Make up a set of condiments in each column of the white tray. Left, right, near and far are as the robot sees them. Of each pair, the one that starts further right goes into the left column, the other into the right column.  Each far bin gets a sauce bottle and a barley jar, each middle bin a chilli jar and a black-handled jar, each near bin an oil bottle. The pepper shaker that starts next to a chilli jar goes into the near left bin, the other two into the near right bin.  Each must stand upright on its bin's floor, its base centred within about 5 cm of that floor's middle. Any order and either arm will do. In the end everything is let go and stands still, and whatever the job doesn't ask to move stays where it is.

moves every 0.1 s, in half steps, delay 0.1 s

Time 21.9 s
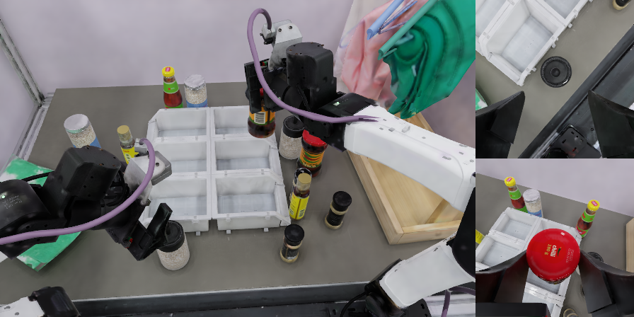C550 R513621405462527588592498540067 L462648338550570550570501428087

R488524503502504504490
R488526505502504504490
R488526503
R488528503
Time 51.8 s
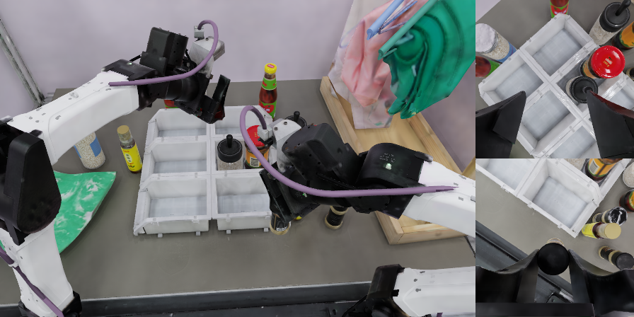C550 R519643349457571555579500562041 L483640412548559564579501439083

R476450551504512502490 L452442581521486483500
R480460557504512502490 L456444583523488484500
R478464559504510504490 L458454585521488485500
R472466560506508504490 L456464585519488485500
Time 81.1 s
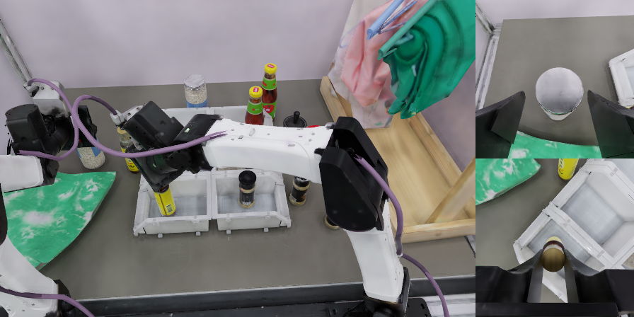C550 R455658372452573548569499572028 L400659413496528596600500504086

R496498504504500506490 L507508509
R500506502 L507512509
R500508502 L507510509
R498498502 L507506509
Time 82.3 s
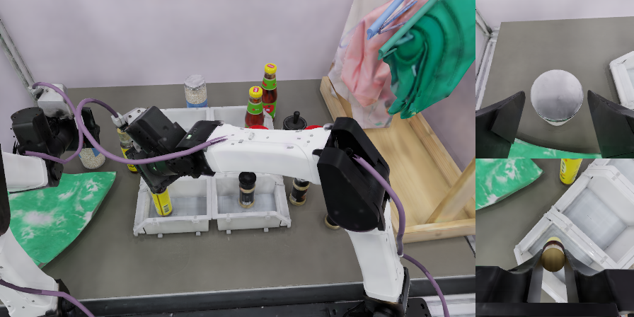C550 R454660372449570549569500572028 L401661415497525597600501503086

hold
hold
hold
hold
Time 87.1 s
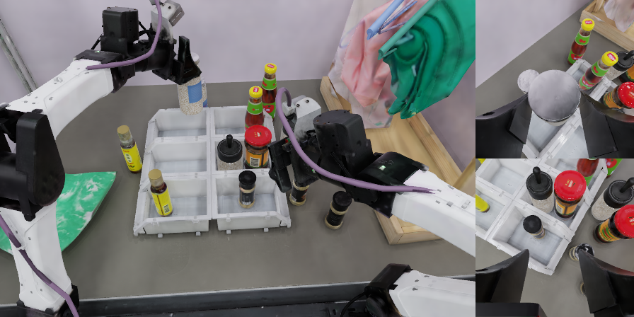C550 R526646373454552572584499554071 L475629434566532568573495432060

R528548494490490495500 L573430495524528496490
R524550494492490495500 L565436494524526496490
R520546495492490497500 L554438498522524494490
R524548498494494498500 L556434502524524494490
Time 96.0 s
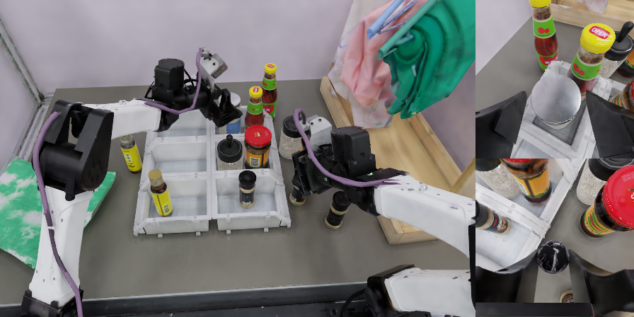C550 R537669383457558570585500552041 L498658434583522551551502414081

R504478494498496498490 L483498485496504502500
R509458489496492498490 L470486472496510498500
R513428485496490498490 L460480467500512496500
R513400487498490500490 L450482469502512494500
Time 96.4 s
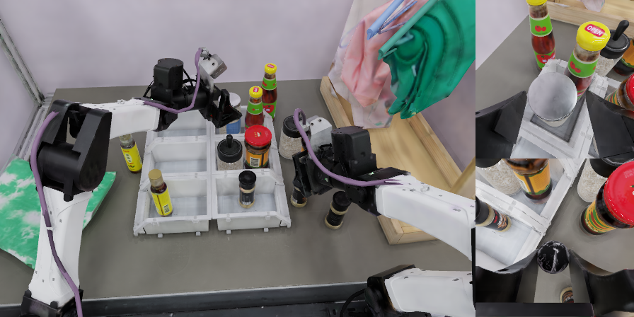C550 R538669381458560568585500553041 L497657432584523548550500413081

R510386495504492502490 L451494477502510494500
R494382496508492503490 L455506479502510496500
R479390489508492503490 L457510479502510496500
R471396484508492503490 L457506481504508496500
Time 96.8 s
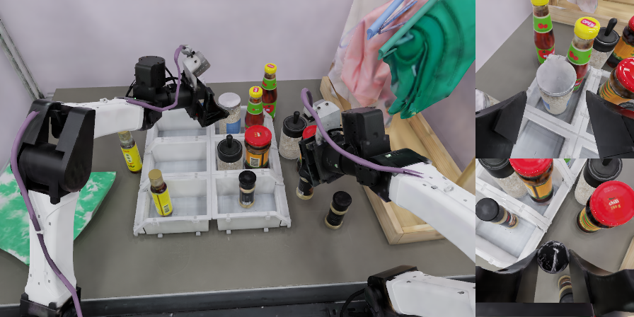C550 R539656380456561566584500555041 L490655430586521546547499412081

R457396483510492503490 L449502484506504498500
R451396485512494505490 L443500488508500501500
R459410491510498507490 L453502491506498502500
R457416491510500507490 L449506490504492506500
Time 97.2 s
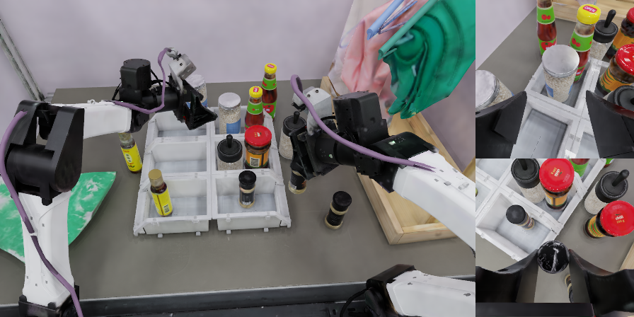C550 R531646376452560563579499561041 L482655428587520546547499412081

R453422491508502507490 L443510490499488510500
R441422488506498504490 L431514483493482514500
R433422489506498506490 L421516485489476517500
R432428493506500506490 L417520482483470521500
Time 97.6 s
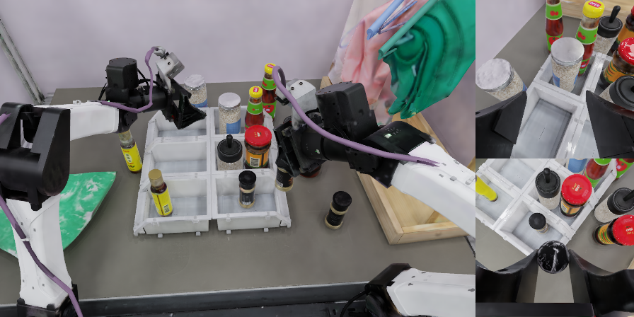C550 R522638372448560561576499565041 L474652427584521550551502414081

R432434495506500506490 L419524478478468523500
R428440497506500506490 L422530475474468524500
R426444501508500507490 L420534472472466524500
R422448503507500509490 L418536470470466524500
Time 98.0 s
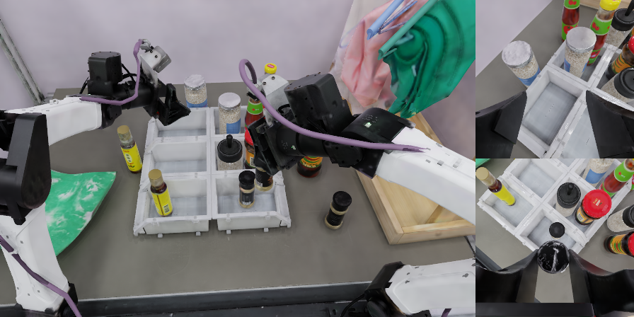C550 R510634369446561558572499569041 L464648425574530560562504422081

R420452504507498509490 L416538468468466524500
R417456508507498511490 L418538466466464522500
R413458512509498511490 L418534464466464522500
R411462514509498513490 L418530464468464522500
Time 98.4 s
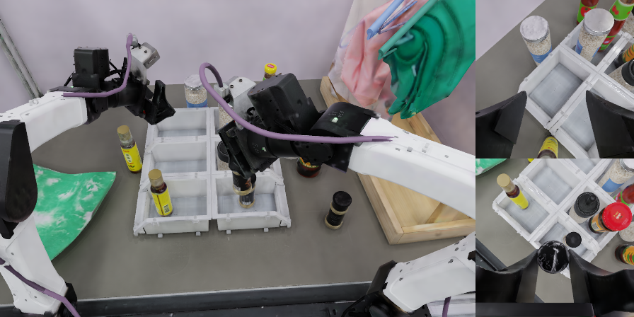C550 R498635366444563554568498573041 L454647421561542567573503431081

R407462518511498517490 L420522464469462520500
R406468522513498519490 L424516463471464518500
R406472524513498519490 L430508463473464516500
R428462523513500521490 L450506474479472511500
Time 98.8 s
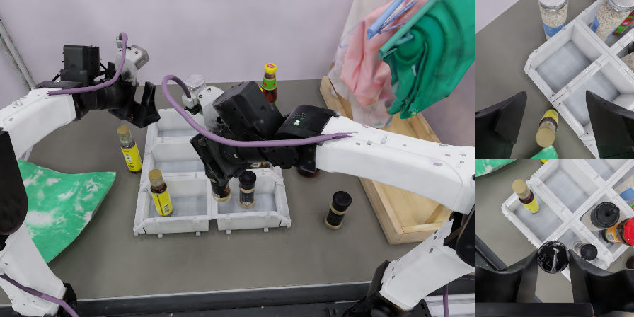C550 R487639365443566550565498576041 L445648416547555569582502442081

R434464526513500521490 L456506475479474507500
R442462526512502523490 L459508477481476507500
R440466524513500521490 L460510475482476505500
R448466521511500519490 L467506484486480503500
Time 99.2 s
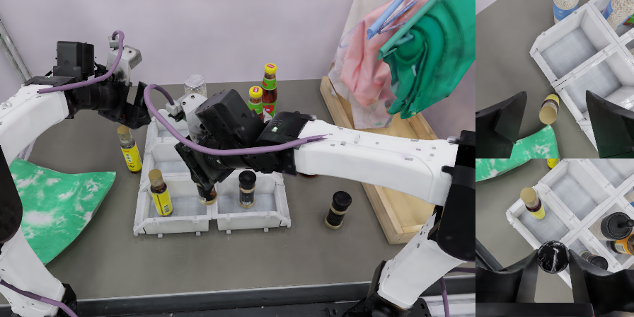C550 R480643365441565549563498578041 L440647412538562569587502450081

R457468519511500517490 L471502486488482503500
R461466519511502517490 L475504488488482503500
R461466519511502519490 L477506488488482503500
R463472517509502517490 L477504488490484503500
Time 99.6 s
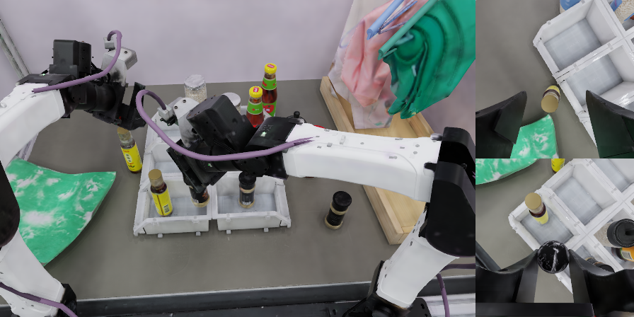C550 R476645365440564549562498578041 L437647409533566568589502455081

R467476518509502515490 L479504491490486501500
R469478518509502515490 L478502493492486501500
R471480516509502513490 L478502493492486501500
R473480516507502513490 L480502493492486501500
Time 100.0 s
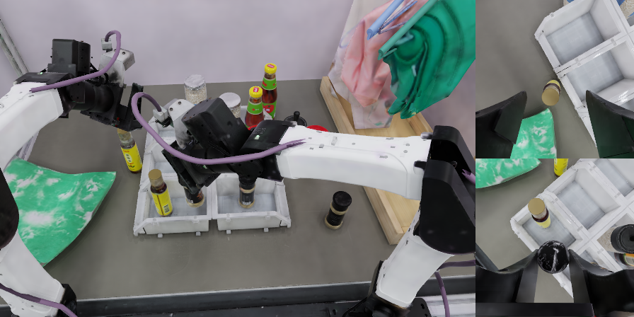C550 R473646366439562549562499579041 L435647408530568567591501458081

R477480514507502511490 L482502497494488502500
R481478515507502511490 L486502501496490500500
R483474515507502511490 L488502501496490500500
R485472513507502513490 L488502503496492500500
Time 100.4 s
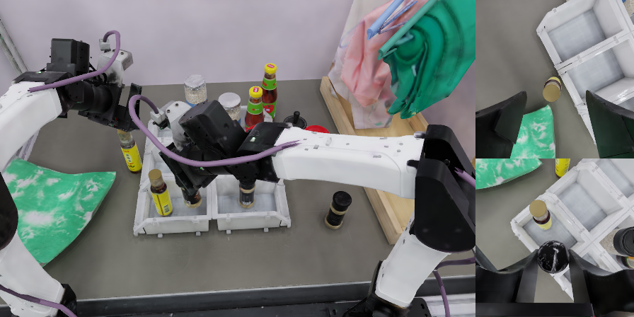C550 R472647366439562549561499579041 L435647407528570566592501460081

R485472513507502513490 L488502503498492500500
R485472513507502511490 L490502503498494500500
R487474511507502511490 L494506502
R491478509505502508490 L498506502
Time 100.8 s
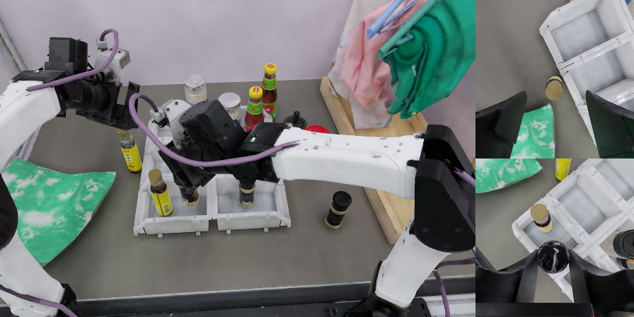C550 R471646367437560549561499579041 L433647407526570567593501463081

R493482508504502506490 L500504502
R498488504 L500504502
R500492502 L502504502
R502492502 L502508500
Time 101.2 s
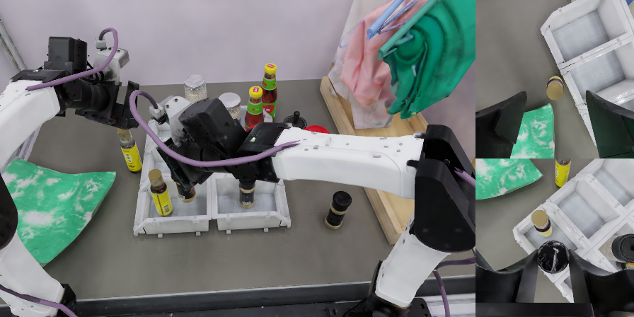C550 R470645368436558551562499579041 L433647407525570567593501464081

R500494502 L500508500
R500494500 L500508500
R500494500 L500508500
R500494502 L500506500
R500494500 L500506500
R500494500 L500506500
R500494500
R500494500
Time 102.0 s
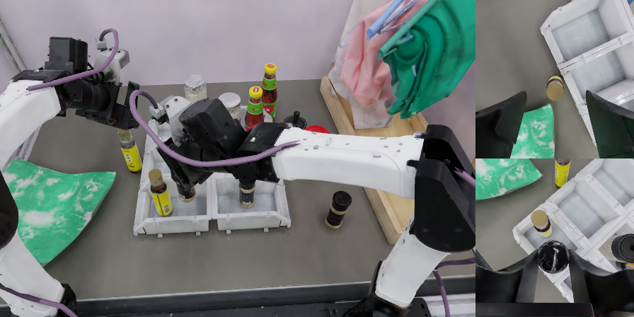C550 R470645368436558551562499578041 L433647407525570567593501464081

R500494500
R500494500
R500494500
R502496500
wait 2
